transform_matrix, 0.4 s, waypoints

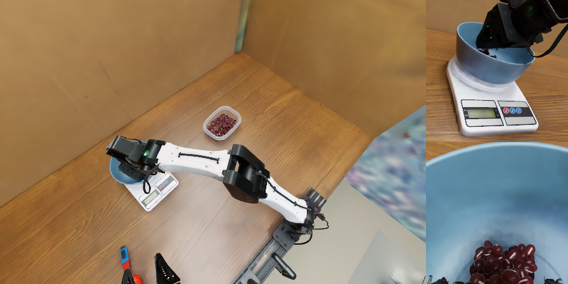R 541 53 97, 56 23 -79, 37 -93 -1, 39. L 232 177 181, 93 -36 -9, -31 -88 35, 89. Camera 152 25 766, 33 -33 -88, -68 -73 1
right matrix: 0.742 0.367 0.561 0.541 0.286 -0.930 0.230 0.053 0.607 -0.010 -0.795 0.097; gripper: 0.039
left matrix: 0.205 -0.311 0.928 0.232 0.300 -0.882 -0.362 0.177 0.932 0.353 -0.088 0.181; gripper: 0.089

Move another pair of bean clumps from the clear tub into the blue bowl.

right matrix: 0.753 0.326 0.572 0.556 0.260 -0.945 0.196 0.049 0.604 0.001 -0.797 0.079; gripper: 0.036
left matrix: 0.204 -0.312 0.928 0.232 0.300 -0.882 -0.363 0.177 0.932 0.352 -0.087 0.181
